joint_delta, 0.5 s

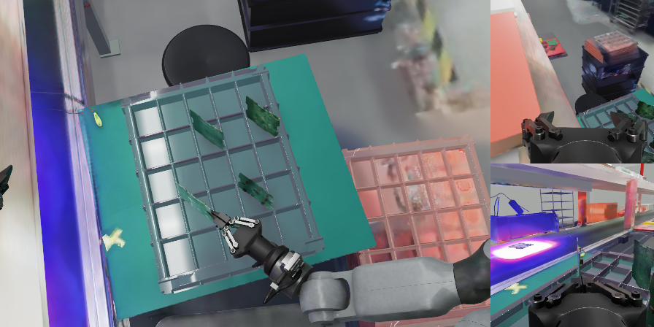R joints 5 38 -92 120 54 23 37, 431 41 108, 68 70 -19, 72 -70 0, 4. L joints 34 74 -6 -115 -134 26 33, 414 333 532, 78 -22 -59, -27 -96 0, 89. Camera 124 -6 1216, 35 -3 -94, -10 -100 0

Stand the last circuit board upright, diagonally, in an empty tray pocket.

R490506496485492509500496
